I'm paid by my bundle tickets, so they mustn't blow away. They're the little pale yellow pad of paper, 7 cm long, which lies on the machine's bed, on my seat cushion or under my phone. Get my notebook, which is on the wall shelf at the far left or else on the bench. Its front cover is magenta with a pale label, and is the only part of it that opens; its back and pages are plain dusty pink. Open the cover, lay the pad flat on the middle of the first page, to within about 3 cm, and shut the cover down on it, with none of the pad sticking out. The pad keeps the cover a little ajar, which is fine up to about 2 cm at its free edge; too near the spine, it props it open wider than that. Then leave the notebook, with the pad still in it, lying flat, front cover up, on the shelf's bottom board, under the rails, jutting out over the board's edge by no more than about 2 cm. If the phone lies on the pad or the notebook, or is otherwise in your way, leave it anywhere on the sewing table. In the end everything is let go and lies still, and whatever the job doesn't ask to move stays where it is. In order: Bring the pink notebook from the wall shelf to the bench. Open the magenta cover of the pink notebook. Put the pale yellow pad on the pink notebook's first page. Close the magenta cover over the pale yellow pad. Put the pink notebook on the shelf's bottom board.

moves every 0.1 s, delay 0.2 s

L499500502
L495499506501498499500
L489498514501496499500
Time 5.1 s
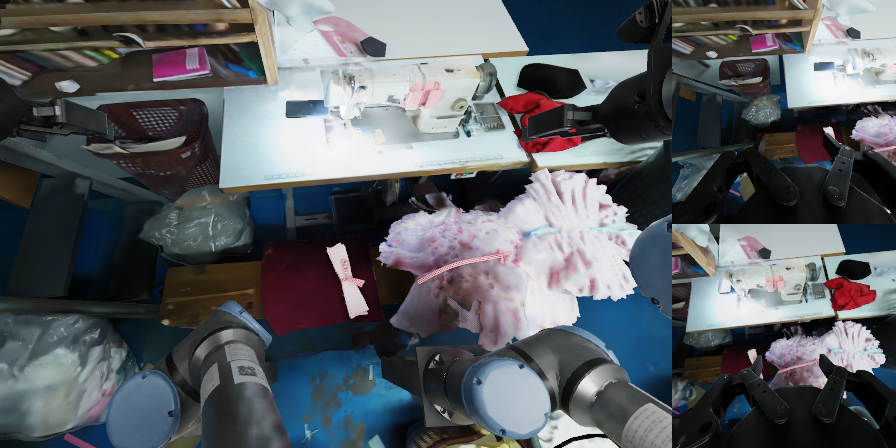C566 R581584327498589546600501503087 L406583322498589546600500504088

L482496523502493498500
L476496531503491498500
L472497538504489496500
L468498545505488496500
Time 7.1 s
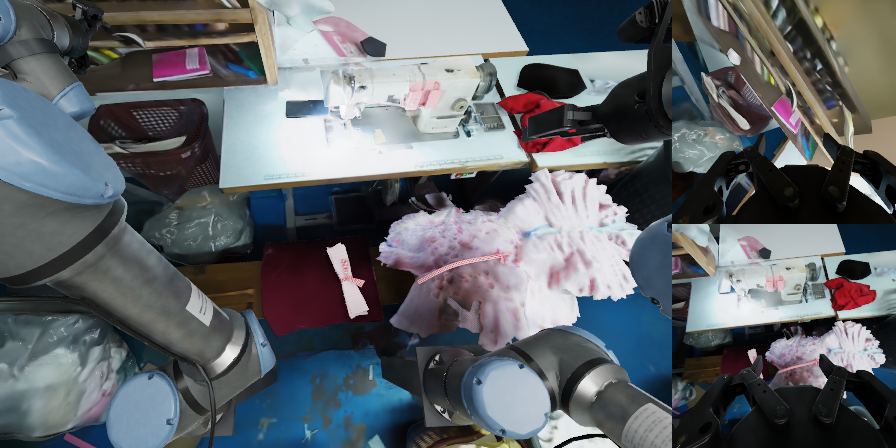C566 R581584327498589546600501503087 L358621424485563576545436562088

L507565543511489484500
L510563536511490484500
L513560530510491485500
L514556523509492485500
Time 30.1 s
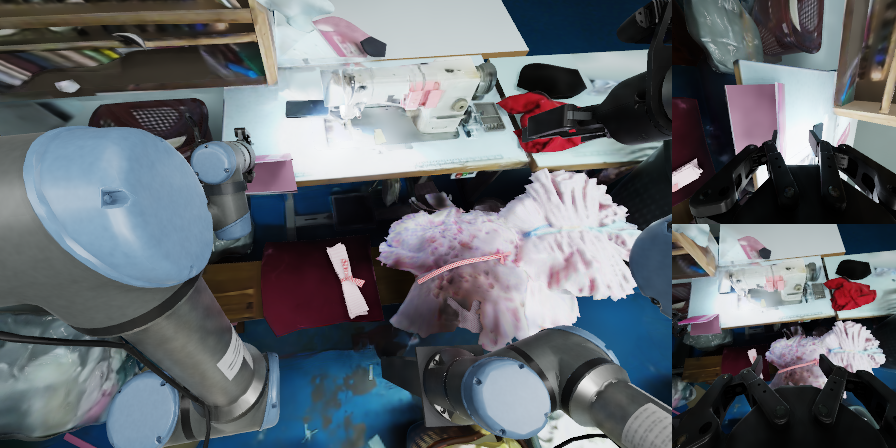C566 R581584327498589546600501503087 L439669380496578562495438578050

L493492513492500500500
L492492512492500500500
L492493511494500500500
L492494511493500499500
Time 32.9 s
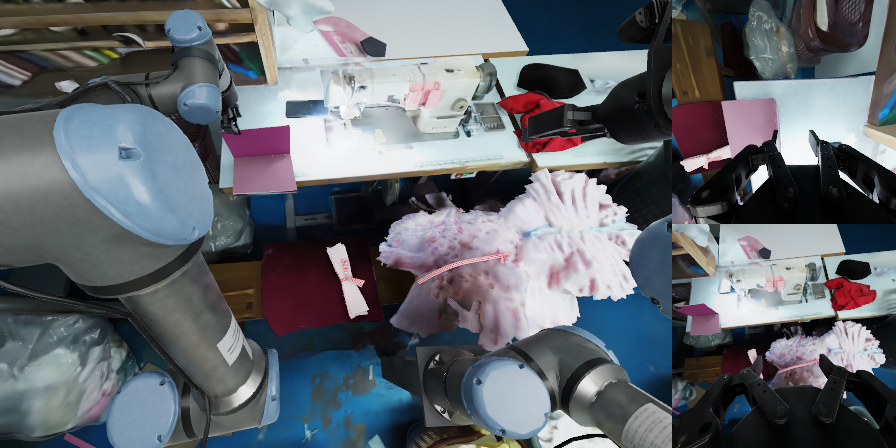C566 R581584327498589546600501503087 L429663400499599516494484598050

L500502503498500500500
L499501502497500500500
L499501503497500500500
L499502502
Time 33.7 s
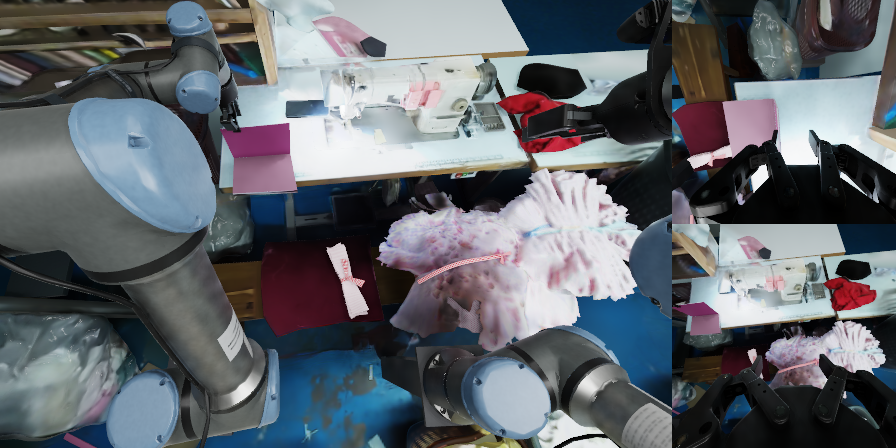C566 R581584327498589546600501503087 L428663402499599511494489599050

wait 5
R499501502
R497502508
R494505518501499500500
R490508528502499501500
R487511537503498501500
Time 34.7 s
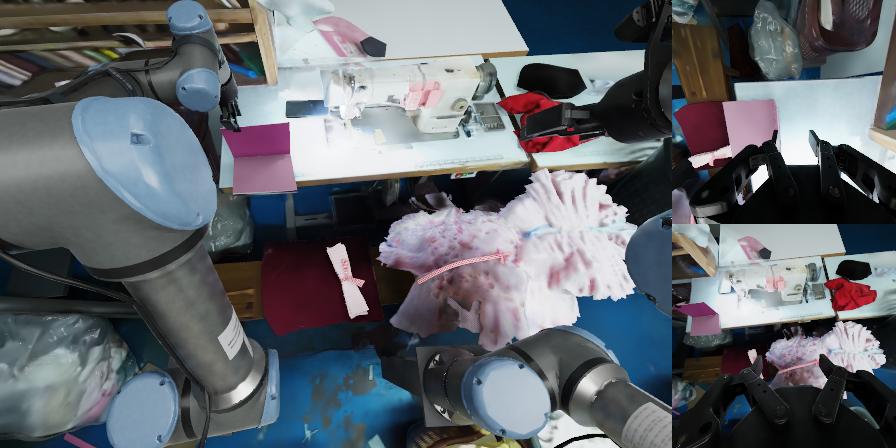C566 R580585329498588547600501503087 L428663402499599511494489599050

R484516544503498501500
R483520550504498501500
R481525555504498501500
R480530558505498501500
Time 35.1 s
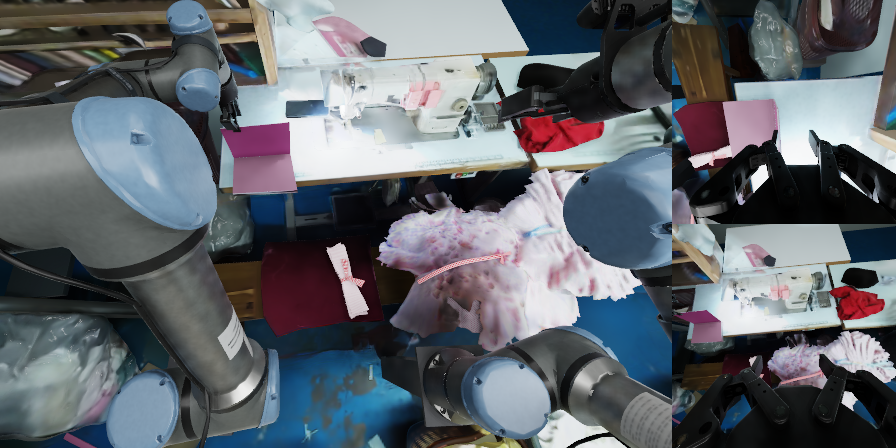C566 R575590344495586550600502506087 L428663402499599511494489599050

R479536560505497501500
R480541560505497501500
R481545560505496501500
R482550557506497501500
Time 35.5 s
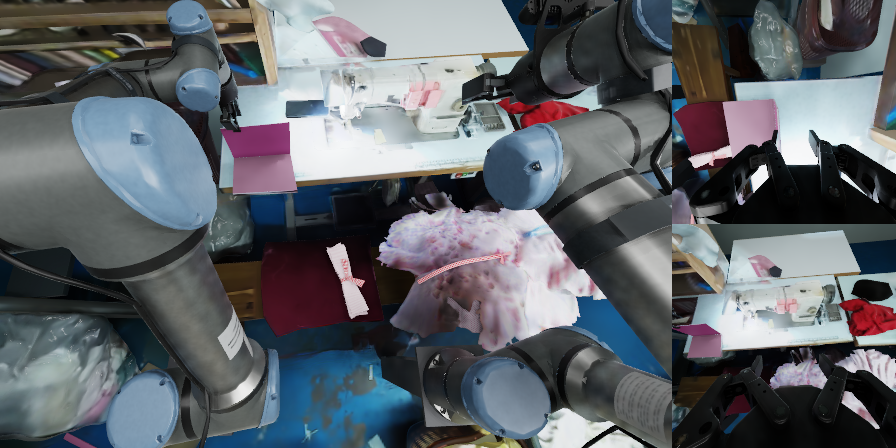C566 R568602366492583556600503509087 L428663402499599511494489599050

R483555554506497501500
R484558549506497501500
R486560545506496500500
R489563539507496500500
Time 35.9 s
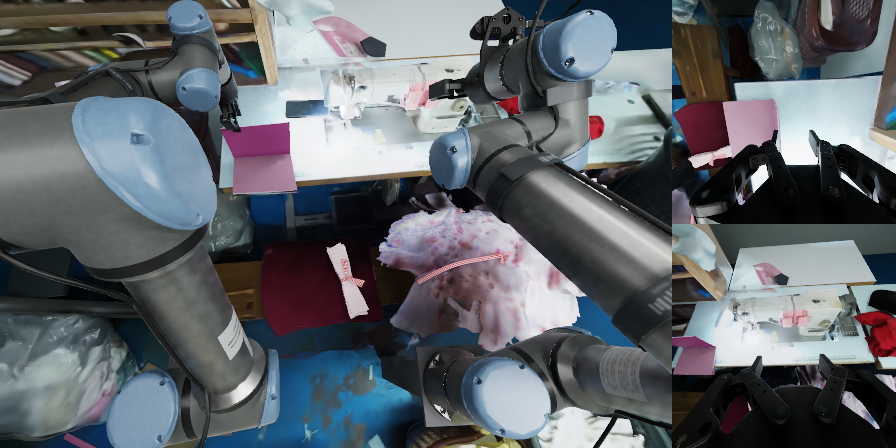C566 R561620386489578561599504513087 L428663402499599511494489599050

R491564533507497500500
R493563526506497501500
R495562520506497501500
R497559514506497500500
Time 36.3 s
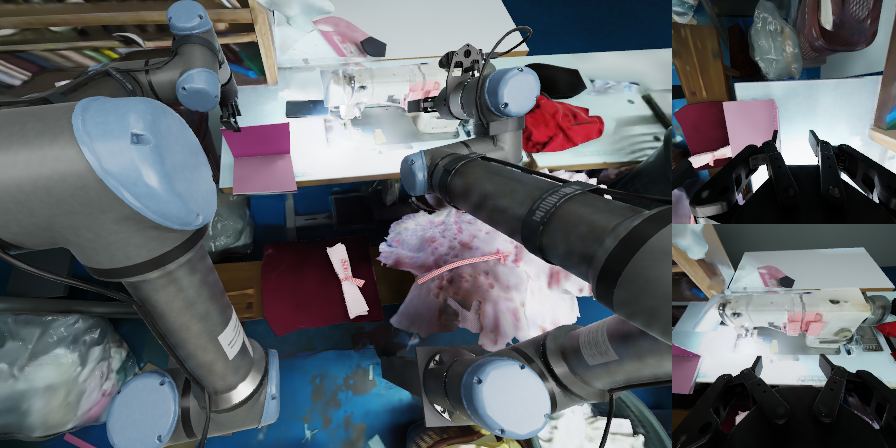C566 R557642399486572568598503518087 L428663402499599511494489599050

R498557509506498500500
R499552505505498500500
R500548501505498500500
R502542498504498500500
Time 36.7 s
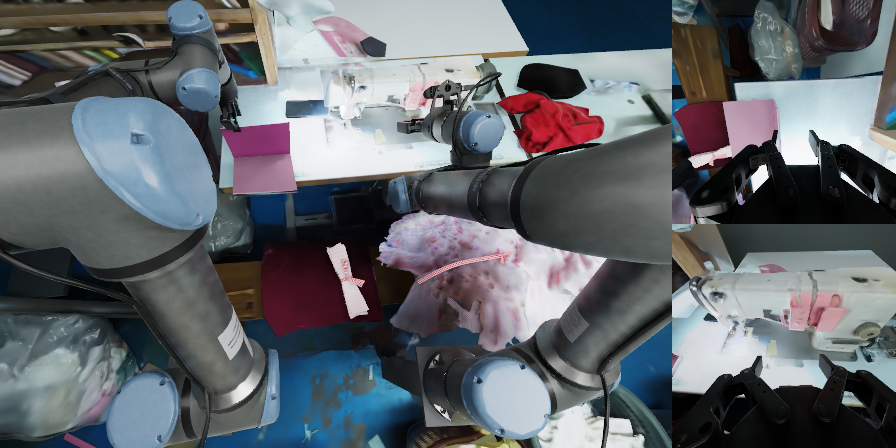C566 R556663403483567572598502521087 L428663402499599511494489599050

R502537496504498500500
R502531495503498500500
R502525495503498500500
R502519496
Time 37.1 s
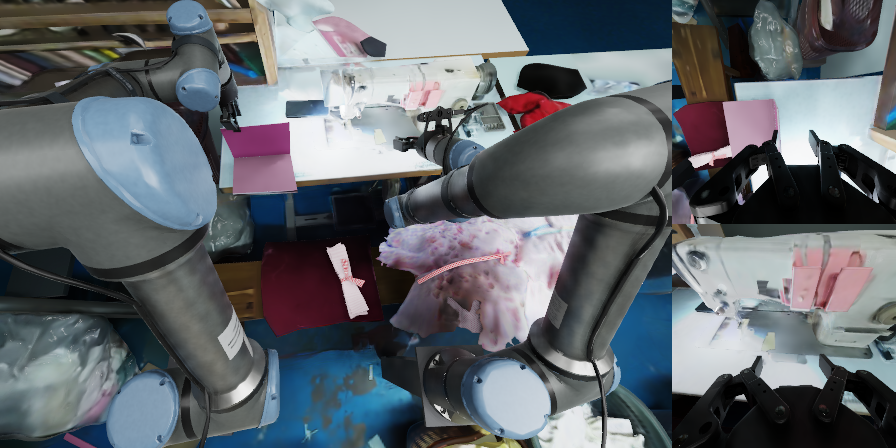C566 R557676402481563575597501524087 L428663402499599511494489599050

R502512497
R501506498
hold
hold
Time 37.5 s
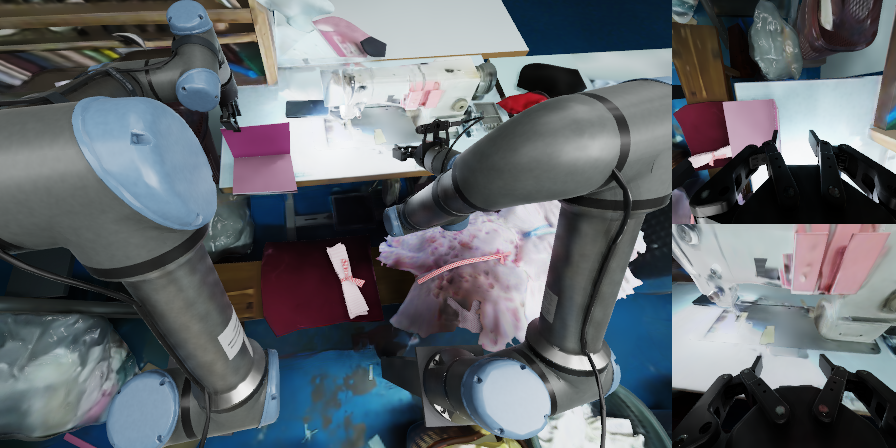C566 R557681401481562576597500524087 L428663402499599511494489599050

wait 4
R489505512
R464517538
R439529559
R440528553
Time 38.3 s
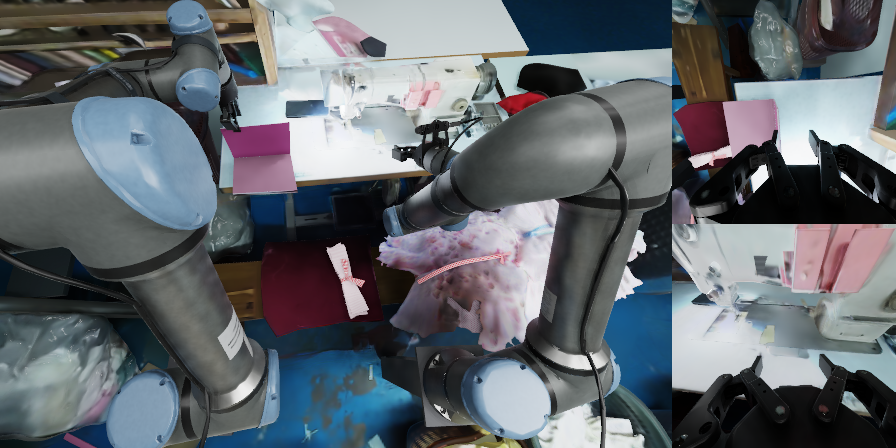C566 R554683405481562576597500524087 L428663402499599511494489599050

R467516527
R490504507
hold
hold
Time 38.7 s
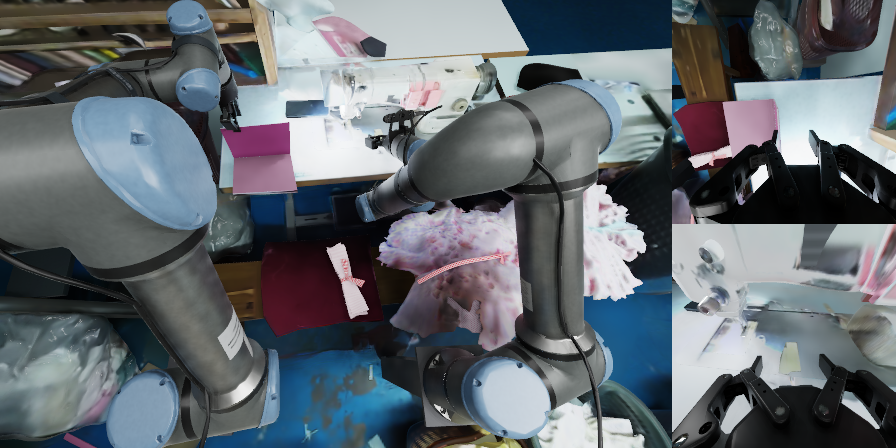C566 R539690418480562576597500525087 L428663402499599511494489599050

hold
R499505504500500500474
R498509508500500500474
R497513511500500500475
R498511509500501500492
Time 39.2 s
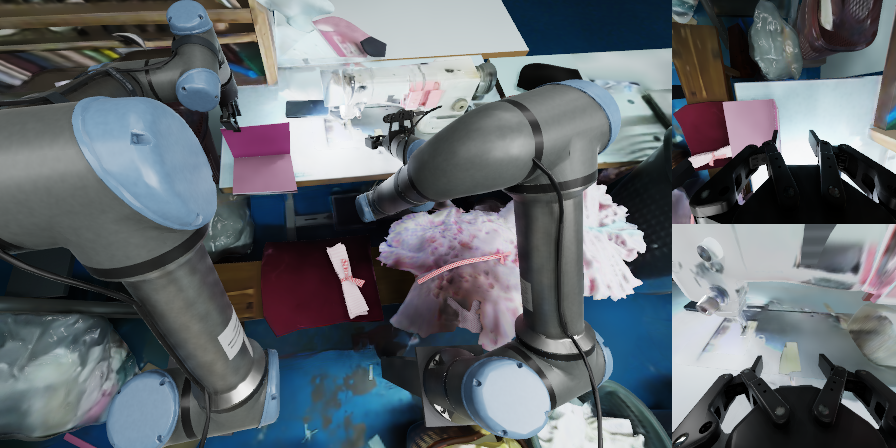C566 R538692419480562576597500525070 L428663402499599511494489599050

R499509505
R500507502
R499504501
R499502501
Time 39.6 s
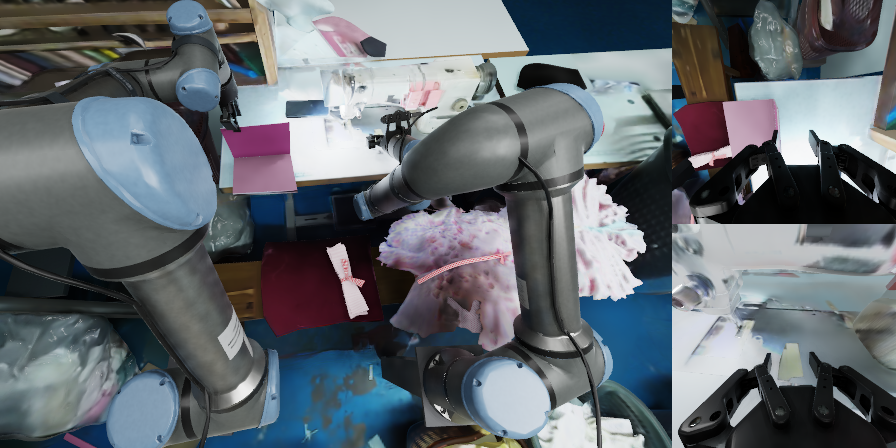C566 R538695422481562576597500524061 L428663402499599511494489599050

R499500501501500500464
R499500500500500500464
R500500500500500500465
R500500500500499500482
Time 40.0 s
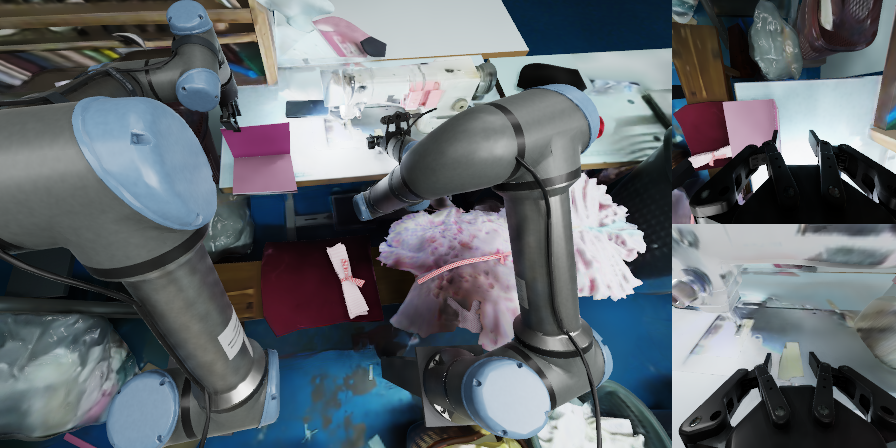C566 R538695422481562577597500524044 L428663402499599511494489599050

R500500500500499500490
R500500500500500500490
R500500500500501500490
hold
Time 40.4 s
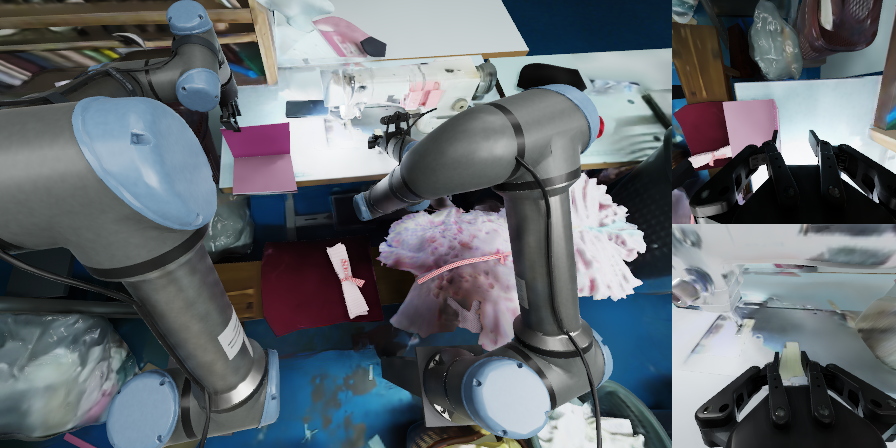C566 R538695422481562576597500524036 L428663402499599511494489599050

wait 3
R500497500
R500494500
R501489497
R502487493
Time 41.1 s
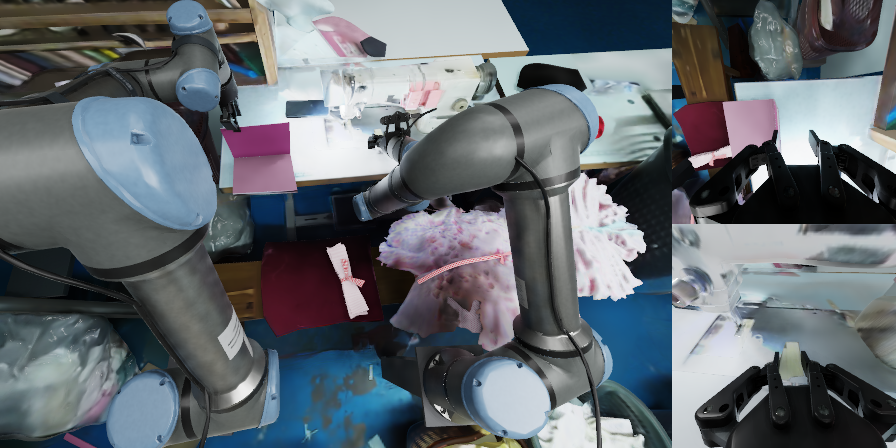C566 R538695422481562576597500524036 L428663402499599511494489599050

R503486490
R502487489
R502486490
R502485490
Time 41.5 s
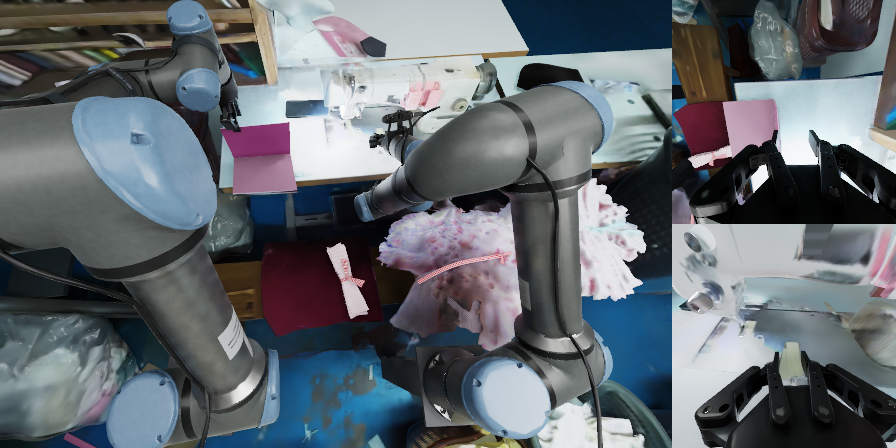C566 R539691419481562576597500524036 L428663402499599511494489599050

R502488493
R501493496
hold
hold
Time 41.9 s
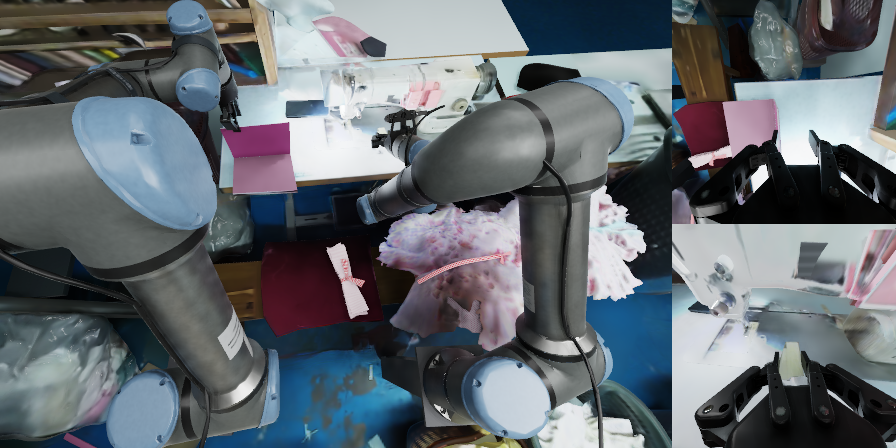C566 R539687416481562576597500524036 L428663402499599511494489599050

hold
hold
hold
hold
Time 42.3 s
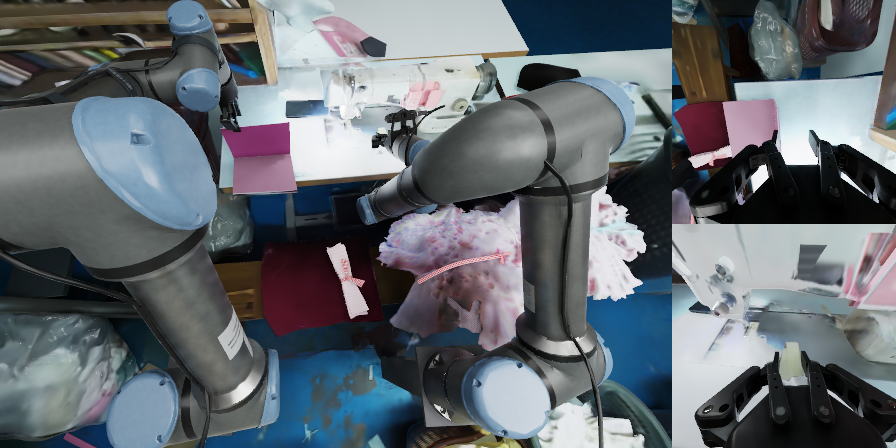C566 R539687416481562576597500524036 L428663402499599511494489599050

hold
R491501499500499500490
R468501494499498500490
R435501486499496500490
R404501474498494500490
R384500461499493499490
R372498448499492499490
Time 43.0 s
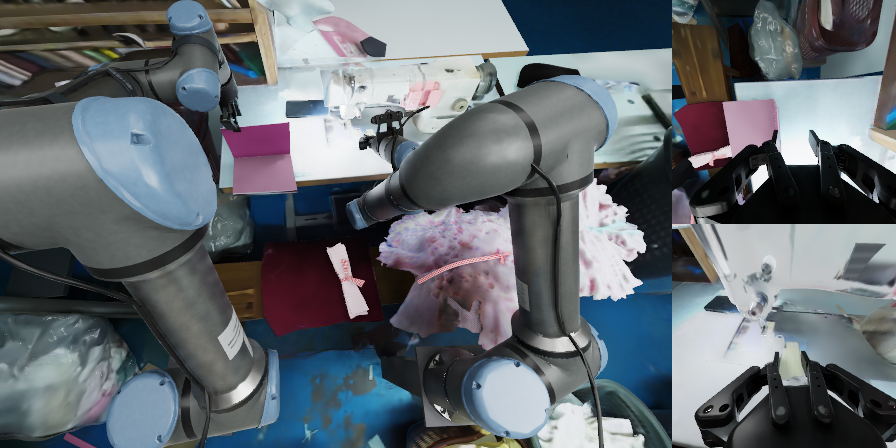C566 R520687411478562575596501528036 L428663402499599511494489599050

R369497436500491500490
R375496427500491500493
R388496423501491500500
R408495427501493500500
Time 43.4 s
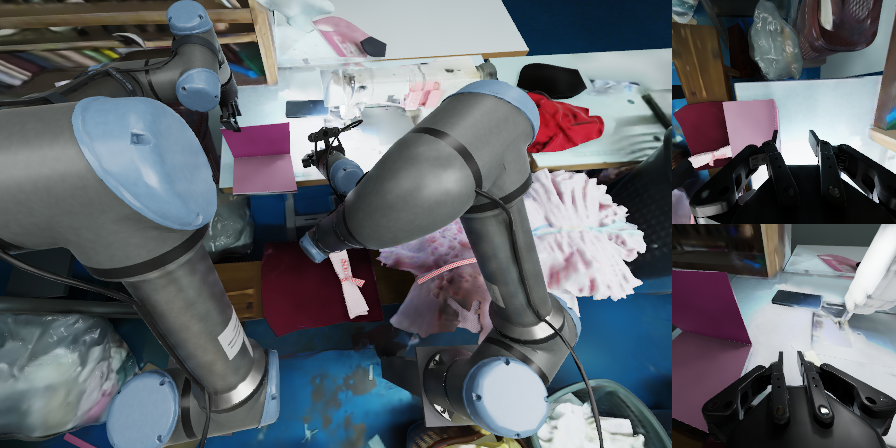C566 R474686390470563572593500538026 L428663402499599511494489599050

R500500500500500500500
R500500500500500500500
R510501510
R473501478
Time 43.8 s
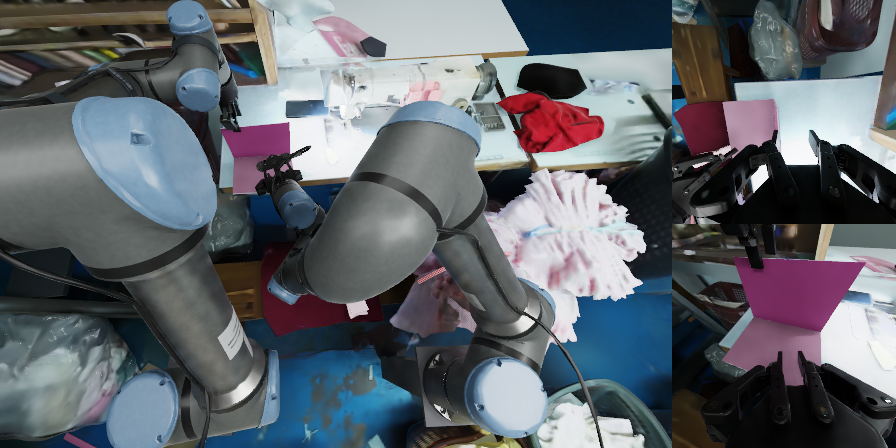C566 R462685382469563571592500540026 L428663402499599511494489599050

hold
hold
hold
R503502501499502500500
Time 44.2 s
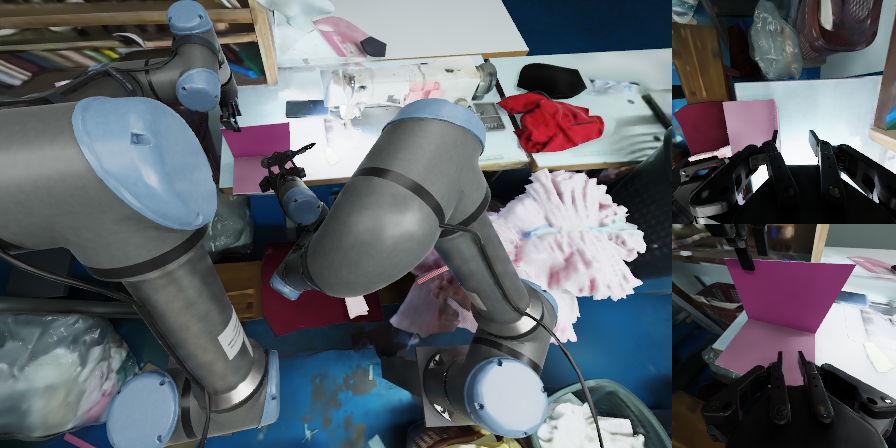C566 R455685376467563571591500542026 L428663402499599511494489599050

R511503505497507500500
R524504510495514500500
R536502514493521500500
R545501516493526500500
R552499516494530499500
R556495515496531499500
